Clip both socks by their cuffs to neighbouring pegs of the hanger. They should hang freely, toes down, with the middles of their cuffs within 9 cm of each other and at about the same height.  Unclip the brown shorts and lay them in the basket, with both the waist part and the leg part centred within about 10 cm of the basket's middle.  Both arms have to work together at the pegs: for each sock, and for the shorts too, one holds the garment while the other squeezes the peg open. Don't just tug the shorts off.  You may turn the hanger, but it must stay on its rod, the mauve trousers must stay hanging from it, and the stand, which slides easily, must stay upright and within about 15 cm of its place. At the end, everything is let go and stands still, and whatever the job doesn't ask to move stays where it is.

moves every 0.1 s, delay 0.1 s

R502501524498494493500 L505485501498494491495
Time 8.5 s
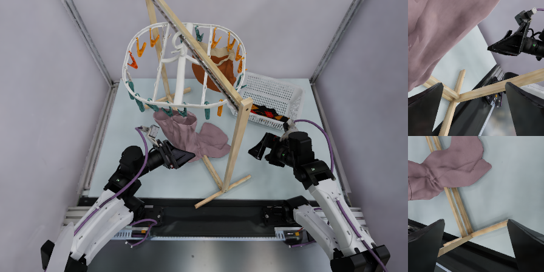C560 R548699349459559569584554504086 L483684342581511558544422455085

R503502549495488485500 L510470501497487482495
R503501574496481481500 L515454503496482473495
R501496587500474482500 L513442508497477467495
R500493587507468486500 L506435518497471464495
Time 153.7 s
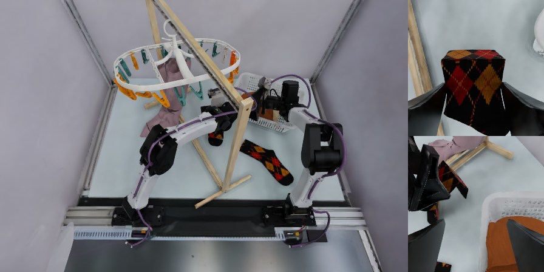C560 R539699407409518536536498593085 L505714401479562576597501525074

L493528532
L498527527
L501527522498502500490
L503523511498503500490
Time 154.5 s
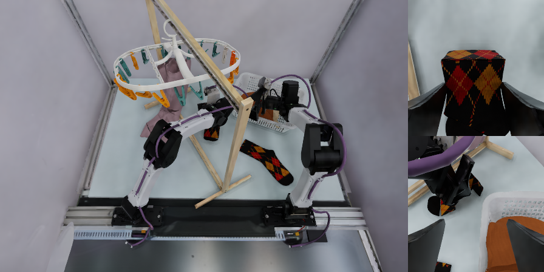C560 R539699407409518536536498593085 L501724411478562575596502527074

L509514473493502498490
L512515465489502497490
L511514460486502497490
L510513458482501495490
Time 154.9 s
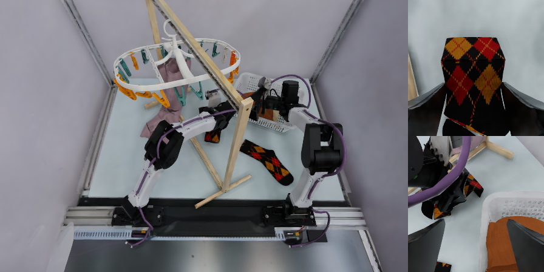C560 R539699407409518536536498593085 L503727406479565573596502526074

L509514458479500494490
L508514461478500493490
L509514465480500494490
L507517468482500495490
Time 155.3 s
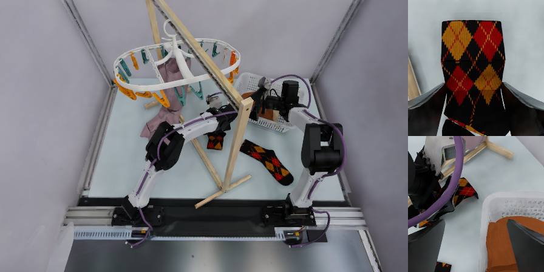C560 R539699407409518536536498593085 L506730398482576562597501526074

L506520471482500497490
L505521475482500497490
L505521478483501498490
L502522479484501498490
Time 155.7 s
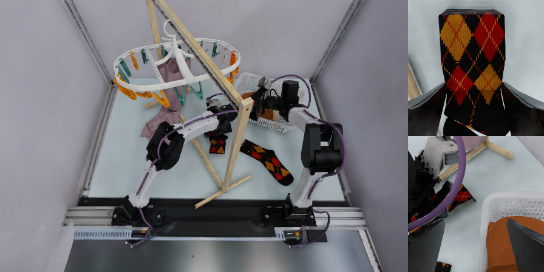C560 R539699407409518536536498593085 L508732393486584553596500526074

L500520482487500499490
L500521483487500499490
L501522484486500499490
L501523485485499499490
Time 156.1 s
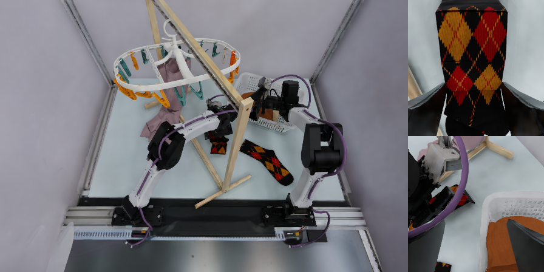C560 R539699407409518536536498593085 L509733389488588546597500525074

L498520487487499499490
L496516489490499500490
L494512490492499501490
L494511491494499501490
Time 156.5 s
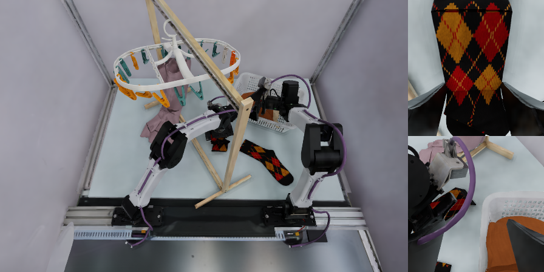C560 R539699407409518536536498593085 L510736388490591541597500524074

L495511491494499501490
L495511492494499501490
L494510492494499501490
L494510494495499502490
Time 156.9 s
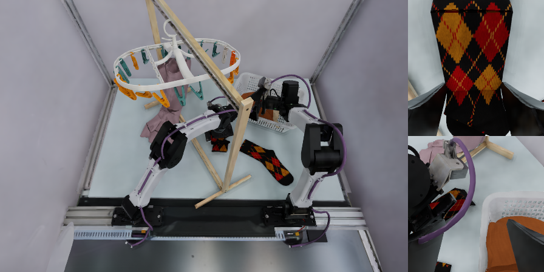C560 R539699407409518536536498593085 L510737387490592539597500525074

L495508496497499502490
L496507496497499502490
L496507496498499502490
L496507496
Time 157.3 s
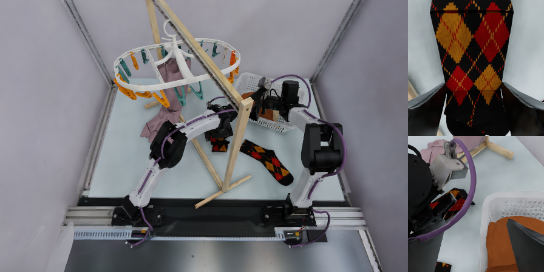C560 R539699407409518536536498593085 L510737387491592538597499526074

L497507497
L497507497
L497506497
L497506497
L497506497
L497506497
L497506497
L497506497
L497506497
L497506497
L497505497498501502514
L498503497498501502512
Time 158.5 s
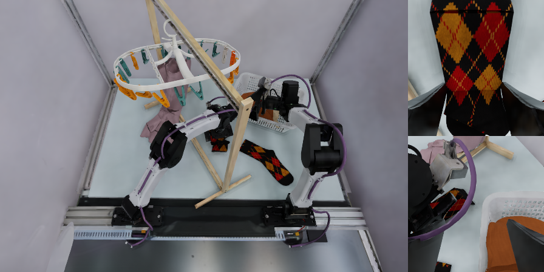C560 R539699407409518536536498593085 L510737387491592538597499526074

L498503497498501502512
L501495501
L504474505504502498500
L505460505506503498500
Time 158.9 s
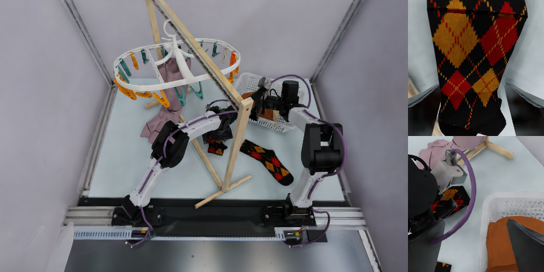C560 R539699407409518536536498593085 L508741385487593533596504526084

L504437501515507500500
L505414498525510502500
L499402495530522506500
L496392492532533508500
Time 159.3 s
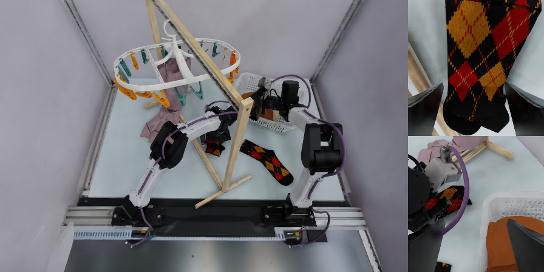C560 R539699407409518536536498593085 L504737381481592535597512523085

L492391492534539511500
L487396496535540513500
R485505498492507496489 L484399495538539514500
R470510495484514491490 L485397493540538514500
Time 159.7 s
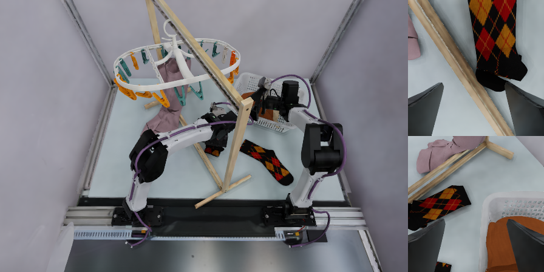C560 R539699407409519536537498593084 L497717373486581556597524490085

R456515492479522486481 L484392491544534511493
R451515491477528482488 L484387490546529506493
R458518495480534481481 L482385489547520498488
R467522500481539480489 L479385488547513490493
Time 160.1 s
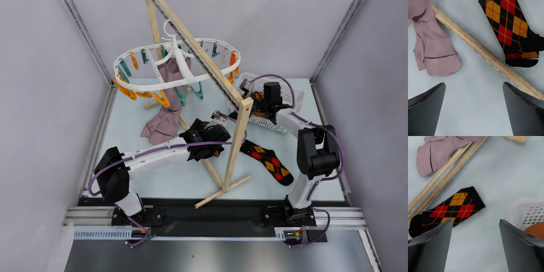C560 R522703402416536541547508588063 L489698366500561579582545465078

R474527510486544481481 L476385487545505479489
R477527518490547483488 L473386484542501470493
R480531529496549485489 L470387483538497459488
R484541535499550486500 L467389481534496452492
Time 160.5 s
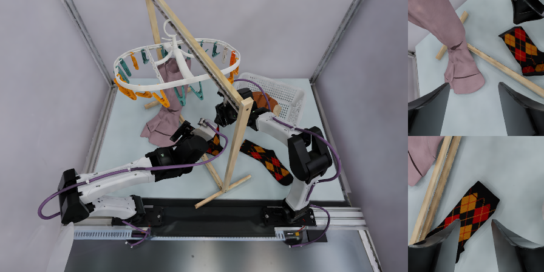C560 R509711400440557556572509569042 L481676360515531594583548471065

R492539534502545488500 L463394479529497446491
R497529531506540491500 L461398478526498443495
R504510526508529495500 L459403476524501442500
R506495523508520498500 L458407475522503441500
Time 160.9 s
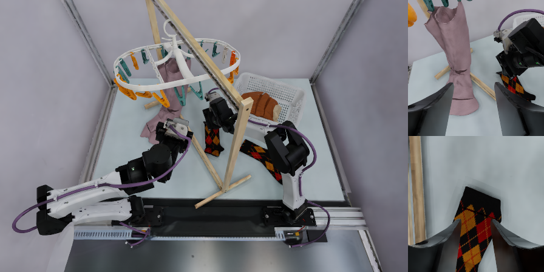C560 R503726404469565569591499541040 L473654355521500598596517479056

R505488520508513500500 L460417476519504447500
R502487518507510501500 L464427479516504453500
R500490515506507501500 L471444484512503466500
R499491514505506501500 L477458488509502475500
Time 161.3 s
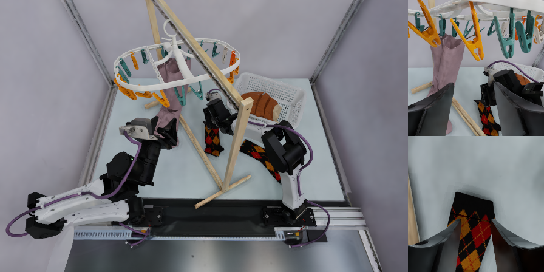C560 R505726406477564573595497532040 L466638351519478596595481477055

R499492512505505501500 L480467490507501482500
R499496509503503500500 L482472491506501485500
R500500504 L482473491505501487500
R499501501 L482474491505501488500
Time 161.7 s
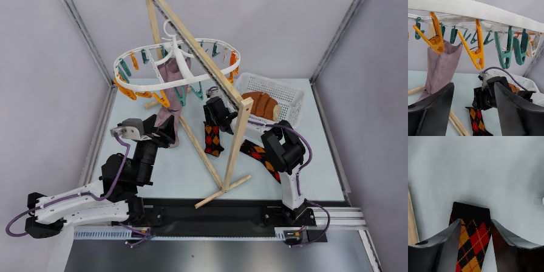C560 R505724410481561577596496527040 L465635350517474595593474476055

L483476492504501489500
L487481495503500491500
L492486497502500494500
L496491499501500497500
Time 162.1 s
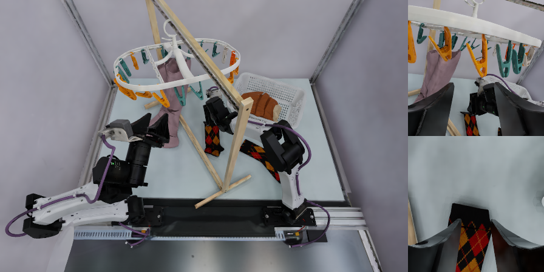C560 R505724410481561577596496527040 L462631348515469594591466474055

L499495499
hold
hold
L501502500
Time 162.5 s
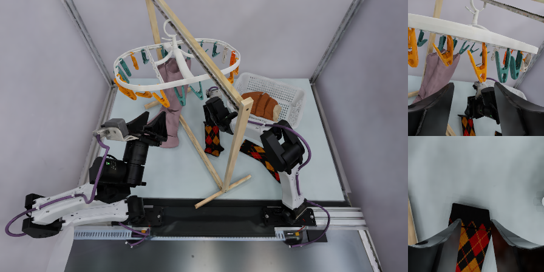C560 R505724410481561577596496527040 L461628348515468594590464474055

L501502501
L501502501
L501502501
L501502500
L501502500
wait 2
R494508496502504501500
R489516492503509501500
R491524491503514501500
R499534491501517499500
R510538495499515498500
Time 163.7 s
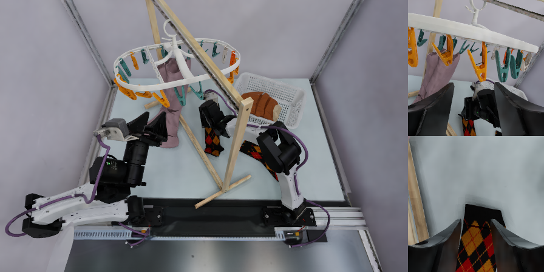C560 R499725408482558580597497524040 L461629348515468594590465474055

R516535498499513498500
R516529499500509498500
R514526499500507499500
R512524498500506498500
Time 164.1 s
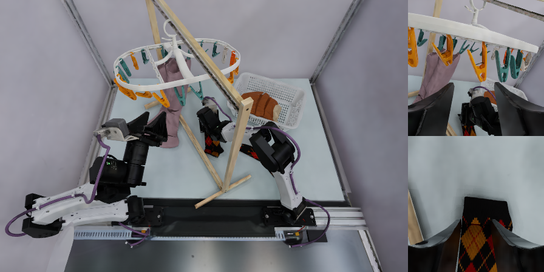C560 R499733407488558581599497516040 L461629348515468594590465474055

R512523498500505498500
R511513499500504498500
R511504499499504498500
R509497501499504497540
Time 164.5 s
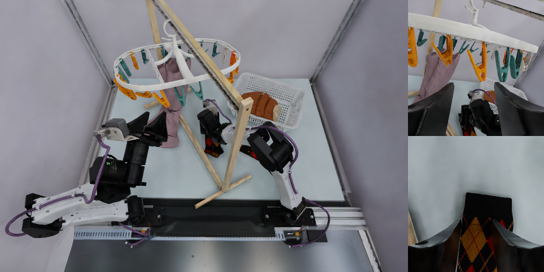C560 R500736407489558581599498515040 L461629348515468594590465474055

R508494503499504497540
R507493503499504498534
R507494504500504498507
R508498502500504498500
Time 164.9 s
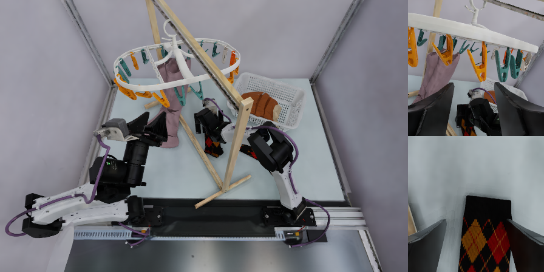C560 R499734407489558581599498515082 L461629348515468594590465474055

R510500501499504497500
R509500501499504497500
R509500501499504497500
R509499501500504498500
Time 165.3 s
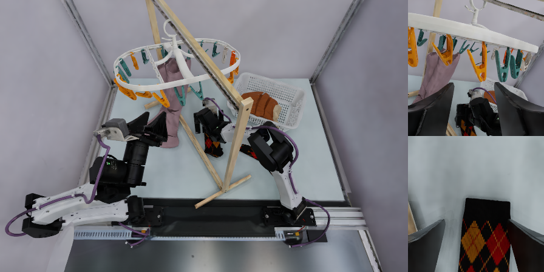C560 R499734407489558581599497515084 L461629348515468594590465474055

R508500501500503498500
R507501500
R505501500
R503500500
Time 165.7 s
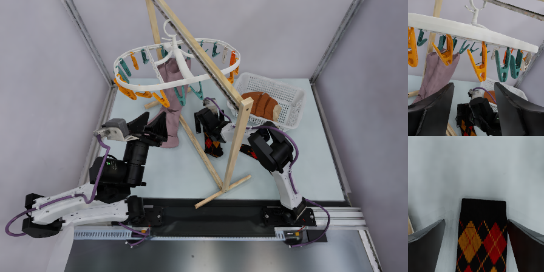C560 R500734407492558581599496513084 L461629348515468594590465474055

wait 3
R502502500499502500500
R504504500499503500500
R506506501498505500500
R507508502498506500500
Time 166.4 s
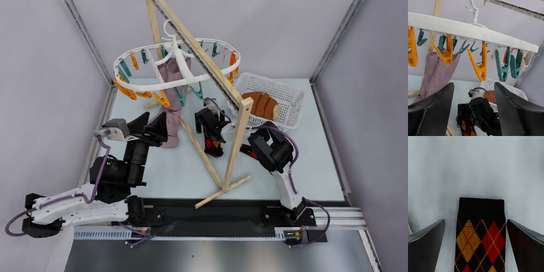C560 R501735407494559581599495511084 L461629348515468594590465474055

R506510502499505500500
R504512503499503500500
R503511503
R502514503
